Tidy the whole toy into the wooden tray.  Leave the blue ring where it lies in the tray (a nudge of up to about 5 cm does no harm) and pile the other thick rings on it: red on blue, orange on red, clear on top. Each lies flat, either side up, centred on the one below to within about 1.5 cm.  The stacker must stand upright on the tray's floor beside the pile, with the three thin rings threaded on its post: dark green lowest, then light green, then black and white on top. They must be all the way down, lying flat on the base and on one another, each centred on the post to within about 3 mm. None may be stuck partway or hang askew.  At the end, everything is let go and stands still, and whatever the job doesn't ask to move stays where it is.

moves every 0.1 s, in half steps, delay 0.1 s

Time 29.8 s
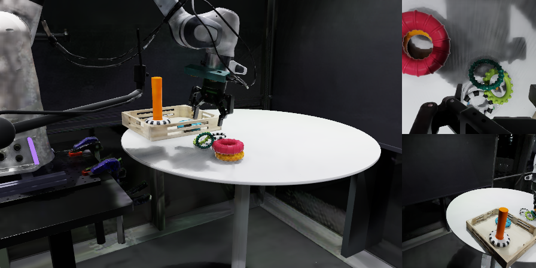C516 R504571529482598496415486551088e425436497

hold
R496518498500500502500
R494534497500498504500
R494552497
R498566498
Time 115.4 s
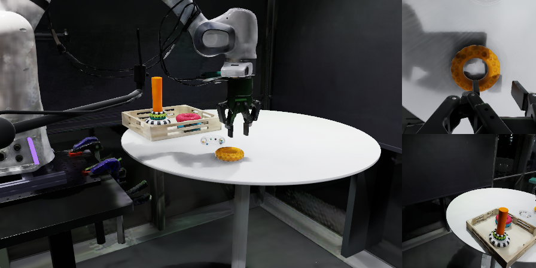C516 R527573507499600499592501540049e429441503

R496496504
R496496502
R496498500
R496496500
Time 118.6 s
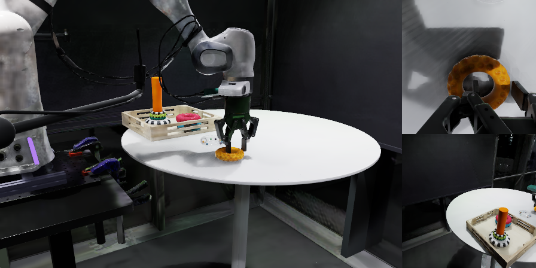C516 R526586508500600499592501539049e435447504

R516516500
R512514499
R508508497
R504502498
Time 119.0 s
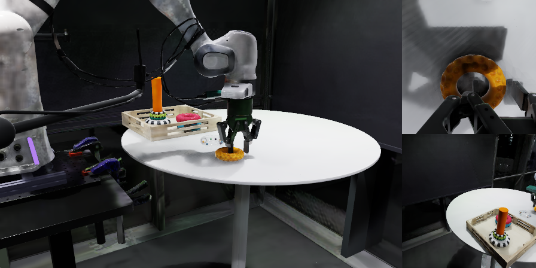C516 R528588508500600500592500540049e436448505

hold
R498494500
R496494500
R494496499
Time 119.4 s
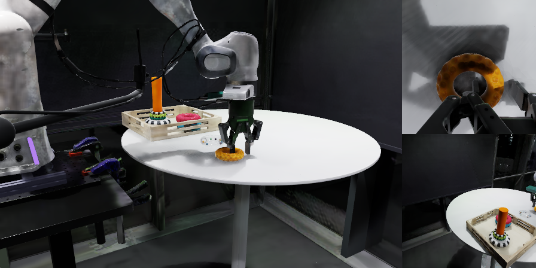C516 R529588508500600499592500540049e437449505

R494496499
R494496499
R494496499
R494496499
R494496499
R494496499
R494496499
R496496498
R496496500
R496496500
R496498500
R496498500
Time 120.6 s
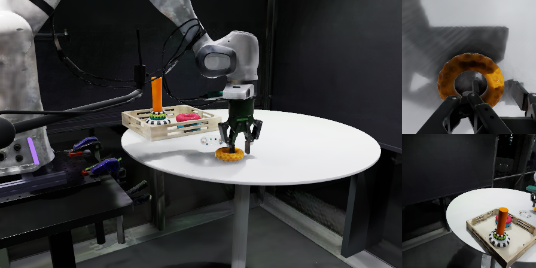C516 R529588508499600500592501540049e437449505

R496500500500500500460
R498500500500500500460
R500500500500500500460
R500500502500500500464
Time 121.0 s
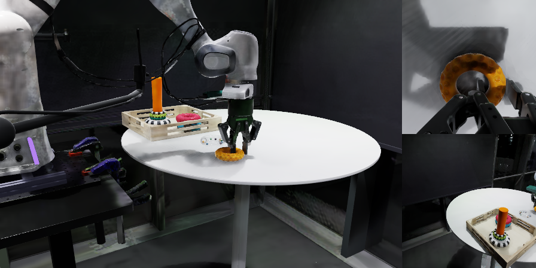C516 R528588508499600500592501540032e436449505

R500500502500500500474
R500500502500500500475
R500500502500500500476
R498480504500500500476
R497458508
R484434542
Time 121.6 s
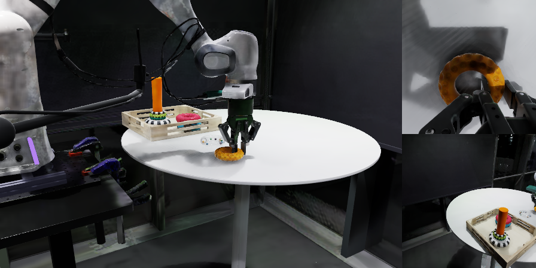C516 R528587508499600500592501540025e436448505

R469418572
R450414612
R436416638
R428426651
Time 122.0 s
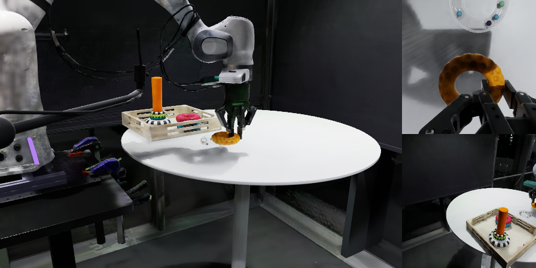C516 R525576520499600502591500541025e429443507

R426436653
R428450651
R429460648496504498490
R434470650496504496490
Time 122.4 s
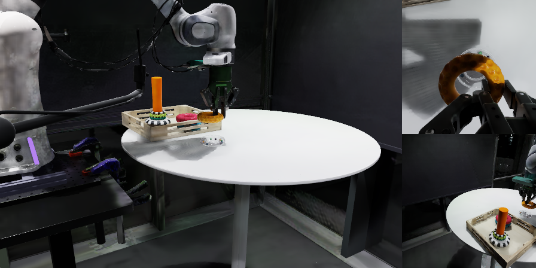C516 R513567546499600502591501542025e419438512

R436476652496504496490
R443488647
R451496644
R465508626
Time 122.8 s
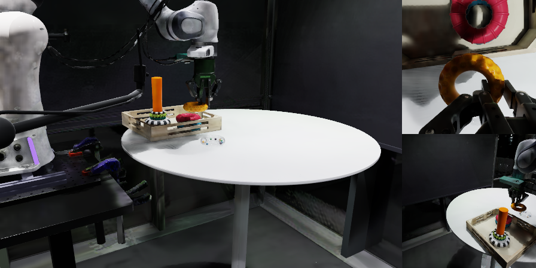C516 R501563569499600502591500542025e413437517

R478520613496504498490
R493542587494504499490
R505558568494504499490
R515564543494504497490
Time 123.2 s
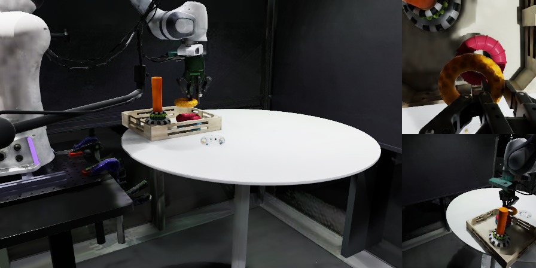C516 R493564585499600502591501542025e411438522

R521564528496504496490
R524548522
R526532519
R526520521502504496490
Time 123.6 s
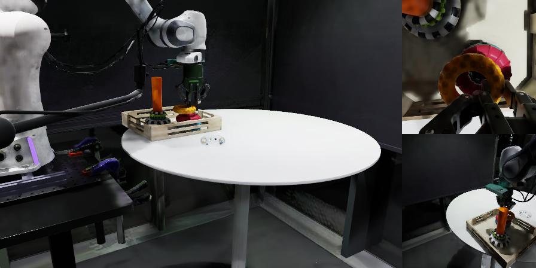C516 R492570587498600499591502542025e412442526

R524514522502504496490
R524512520502504496490
R522514518
R520514516
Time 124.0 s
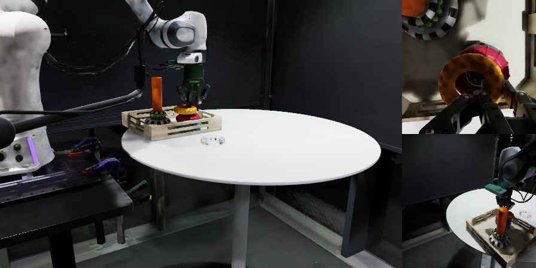C516 R493571588498600499591502541025e413443527

R517514510
R513508505
R508502499
R502498498
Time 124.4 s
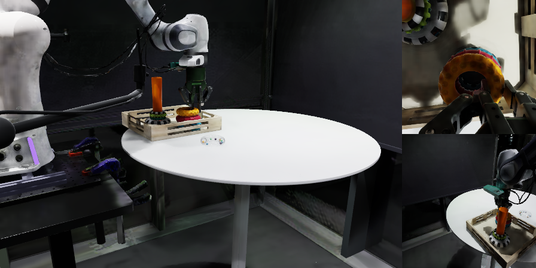C516 R495573590499600500592501540025e415445528

R498494498
R496494498
R496496496
R496496496
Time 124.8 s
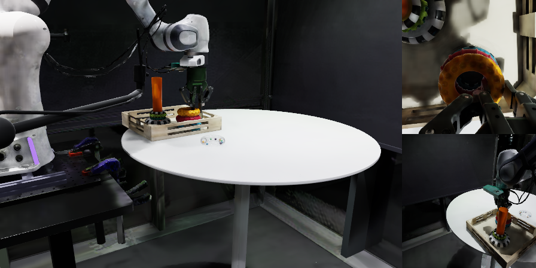C516 R496573590500600500592500540025e415445528

R496496496
R496496496
R496496496
R496496496
R496496496
R496496496
R496498496
R493498495
R493500495
R496500496
hold
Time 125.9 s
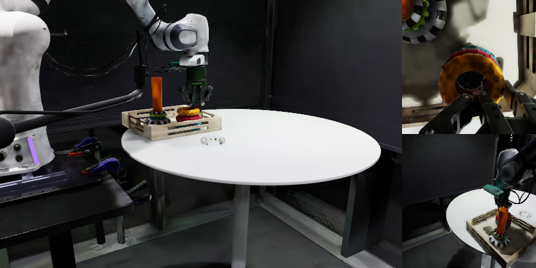C516 R495573590500600500592500540025e415445528

hold
hold
R500500500500500500524
R500500500500500500524
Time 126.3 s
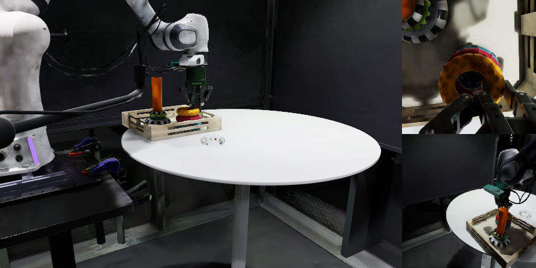C516 R495573590500600500592501540025e415445528

R500500500500500500524
R500500500500500500516
R500500500500500500507
hold
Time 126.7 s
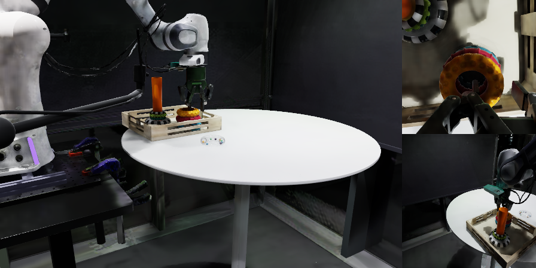C516 R495572590500600500592500540049e415445528

hold
R502476498
R503452494
R518428458
R534412420
R553436374
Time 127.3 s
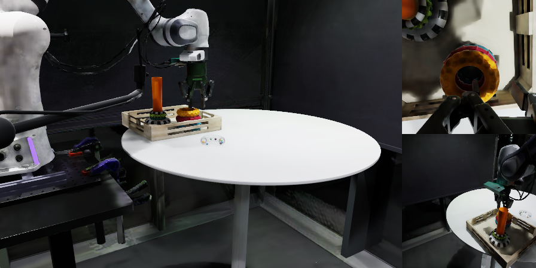C516 R496567588500600500592500540049e414442526

R564466344
R565510336
R560540345
R555554371
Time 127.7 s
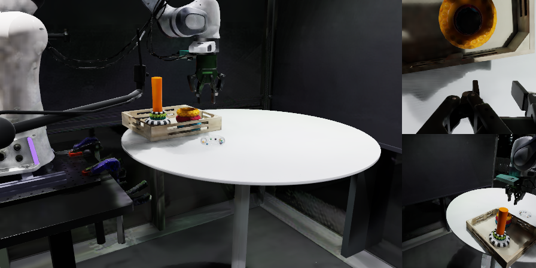C516 R506561567500600499592501539049e415437517

R549558396
R546554421
R544550437
R539542456
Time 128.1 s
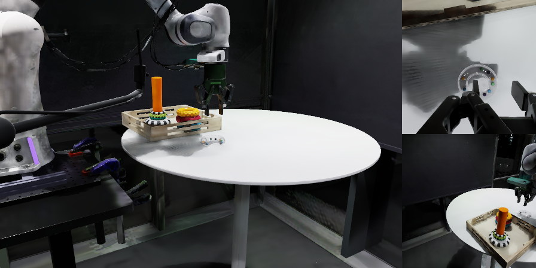C516 R511568549499600498592502539049e419438513

R537536466
R530526483
R523520493
R520514502
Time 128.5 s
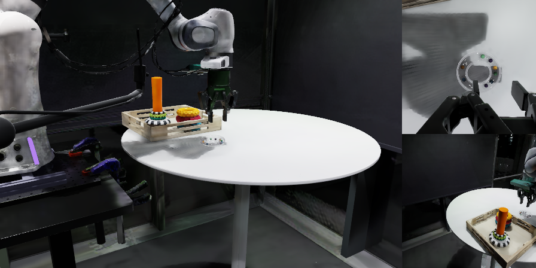C516 R514571543499600498592502539049e421439512

R519512504
R519512504
R519512504
R518512502
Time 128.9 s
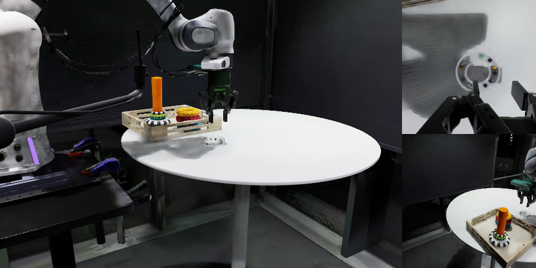C516 R514572543499600499592501540049e422439513

R516510500
R514504500
R510500503
R506498503
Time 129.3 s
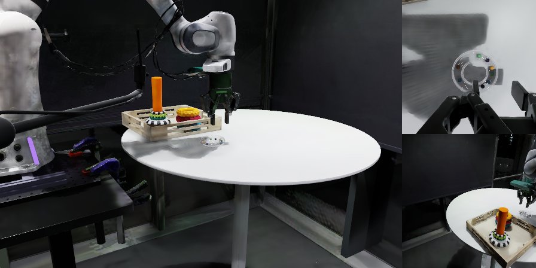C516 R516573543500600500592500540049e423440513

hold
hold
R496498498
R496500498
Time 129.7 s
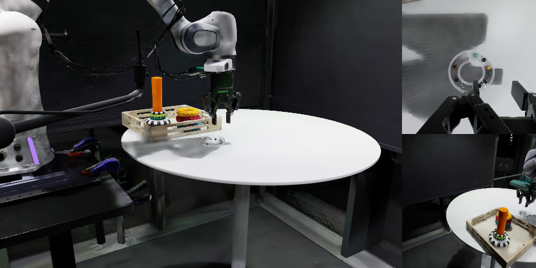C516 R517573544500600500592500540049e423441514

R496500498
R496500498
R496500498
R496500498
R496500498
R496498498
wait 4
R500516500
R500532498
R500550498
R502564500
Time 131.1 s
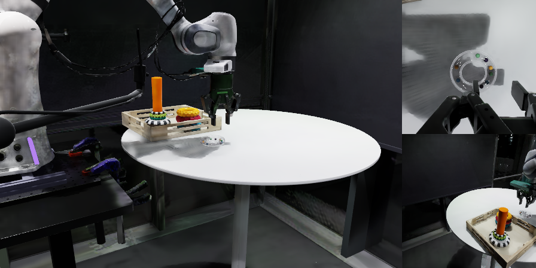C516 R516574543499600499592501540049e424442514

R506568503
R509568507
R511558509
R513548509504498496500
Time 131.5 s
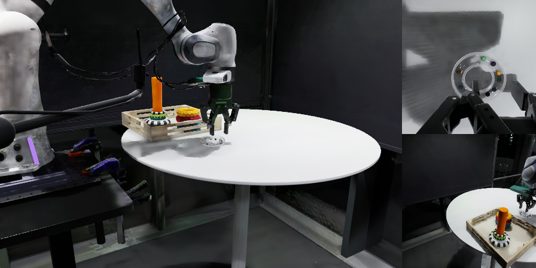C516 R515583542498600499592503539049e427445516

R515532510504498496500
R515518510504498496500
R515510510503498494500
R513506513503498494500
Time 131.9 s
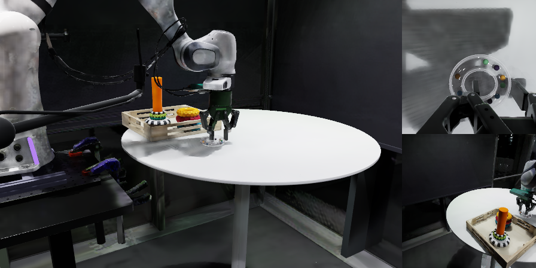C516 R515587542497600499592503540049e428447517

R511506513504498496500
R509506511
R509506507
R508506503
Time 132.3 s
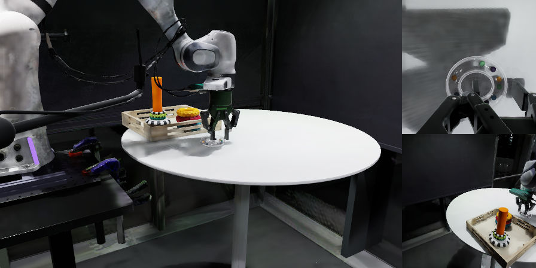C516 R516587543499600500592501540049e429448517

R504504502
hold
hold
hold
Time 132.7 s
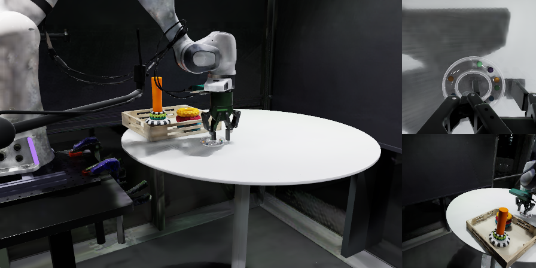C516 R517588543500600500591500541049e429448517

hold
R500498500498500500460
R500498500498500500460
R498498500498500500460
R498500498498500500464
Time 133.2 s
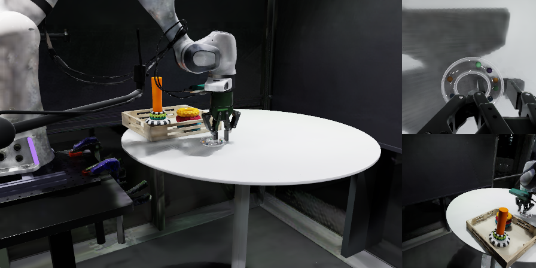C516 R517588543500600500591500541032e429448517

R498500498498500500474
R498500498498500500478
R498500498498500500478
R498500498498500500478
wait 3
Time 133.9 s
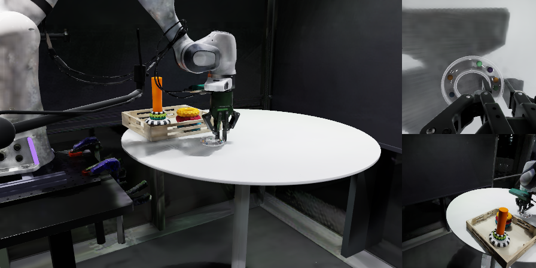C516 R517588544500600500591500541022e429448517

R500500496
R499500494
R499500494
R500500496
hold
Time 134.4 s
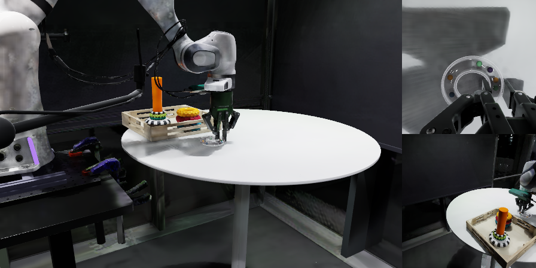C516 R517588544500600500591500541022e429448517

hold
hold
R496480502
R496458504
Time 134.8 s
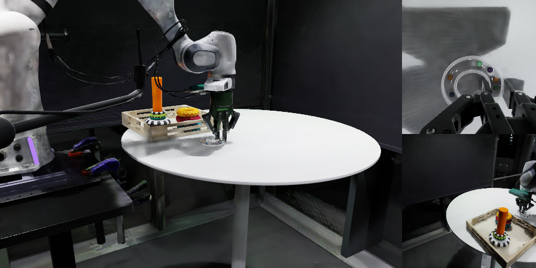C516 R517588543500600499591500541022e429448517

R485428530
R474398555
R454378593
R438368617
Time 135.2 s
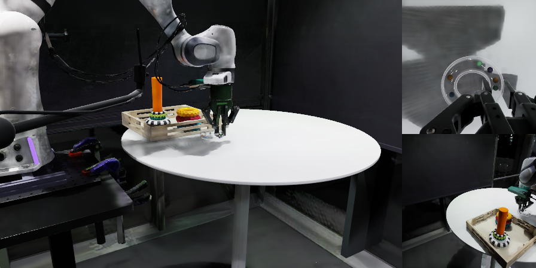C516 R516581547500600498591501541022e426445518

R428376632
R424386637
R430410630
R435430624
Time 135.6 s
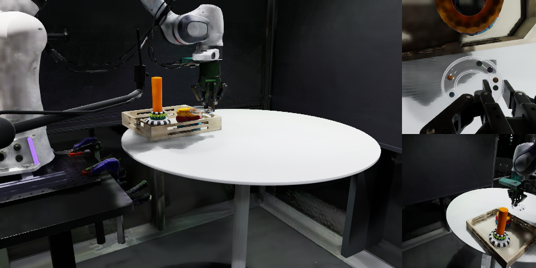C516 R506565567500600498591501541022e416439519

R445464608
R452488598
R466516576
R480538558
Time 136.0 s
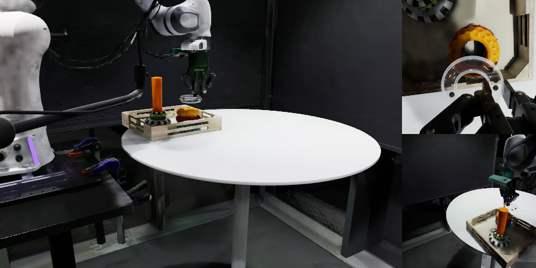C516 R496559583500600498591501541022e411438522

R494548537
R503548526
R508532521506500499490
R511516523508500497490
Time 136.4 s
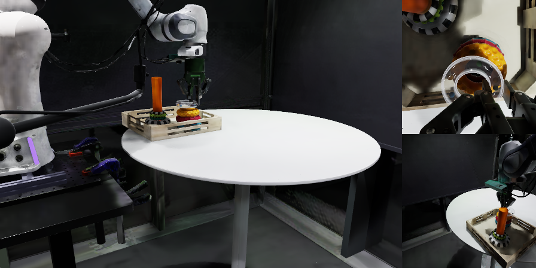C516 R494566586499600496591503541022e412441525

R509502523510500499490
R507496523510500499490
R507494523510500499490
R504496522510500499490
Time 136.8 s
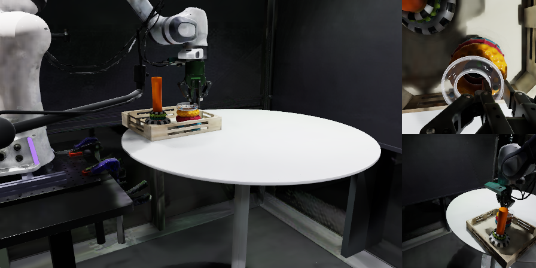C516 R494567587500600496591502541022e412442526

R504496518508500499490
R501498512
R501498506
hold
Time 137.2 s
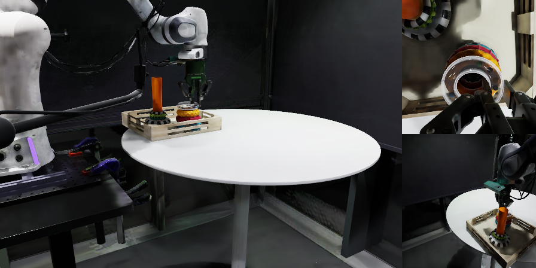C516 R495567589500600499592500540022e413442526

hold
hold
hold
R498500498500500500527
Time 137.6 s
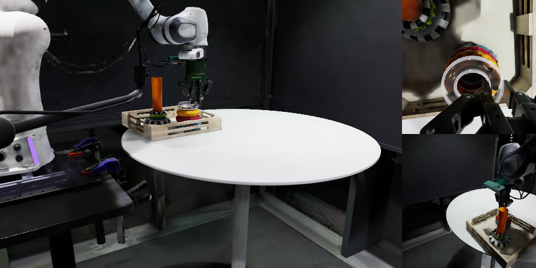C516 R495567590500600500592500540022e413442526

R500500498500500500527
R500500498500500500527
R500500498500500500518
R500500498500500500509
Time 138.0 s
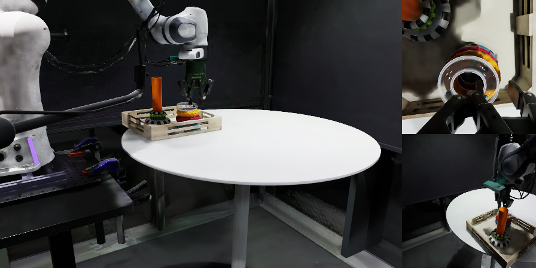C516 R495567590500600500591500540044e413442526

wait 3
R500474498
R500450498
R510410495
R517376488
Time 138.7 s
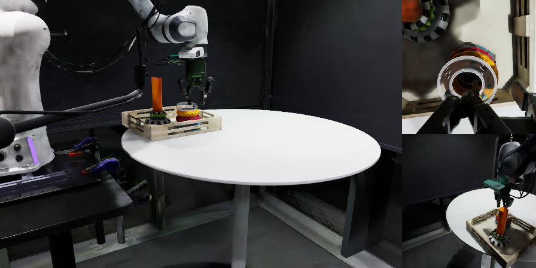C516 R495565590501600501591499540049e413441525

R528364479
R535366472
R537388470494500503500
R535408472492500501500
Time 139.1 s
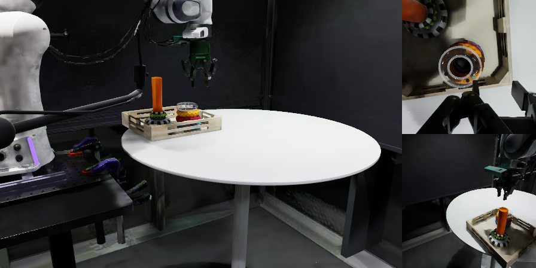C516 R500546590500600503592498540049e411437520

R528434477492500501500
R520452482490498501500
R510472485490498501500
R506486485492498501500
